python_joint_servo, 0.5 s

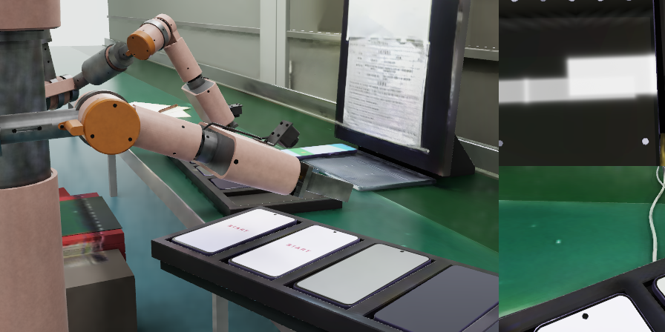R joints 60 -73 -80 -121 19 23 0, 368 -416 115, 94 -1 -35, 0 -100 2, 78. L joints -100 -90 149 -108 17 96 -53, 463 151 35, 50 -3 -87, -5 -100 0, 78. Camera -8 -1112 330, 36 90 -24, 93 -37 0
right.servo_j([1.045, -1.273, -1.388, -2.114, 0.329, 0.400, -0.007])
right.gripper.move(0.078)
left.servo_j([-1.738, -1.577, 2.603, -1.884, 0.293, 1.674, -0.924])
left.gripper.move(0.078)

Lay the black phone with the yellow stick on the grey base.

left.servo_j([-1.742, -1.582, 2.603, -1.886, 0.294, 1.683, -0.922])
left.gripper.move(0.058)
